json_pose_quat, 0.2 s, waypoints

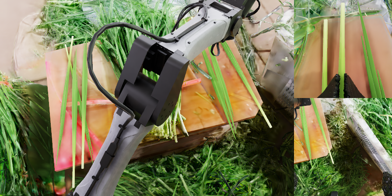R 270 -248 309, 46 2 -89, 3 -100 0, 94. L 532 -62 24, 58 15 -80, 20 -98 -5, 8. Camera -7 16 688, 43 12 -89, 5 -99 -10
{"right": {"position": [0.270, -0.248, 0.309], "rotation": [0.006, -0.971, -0.014, -0.237], "gripper": 0.094}, "left": {"position": [0.532, -0.062, 0.024], "rotation": [0.053, -0.944, -0.086, -0.313], "gripper": 0.008}}

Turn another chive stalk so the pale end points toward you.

{"left": {"position": [0.538, -0.066, 0.052], "rotation": [0.044, -0.936, -0.094, -0.336], "gripper": 0.006}}
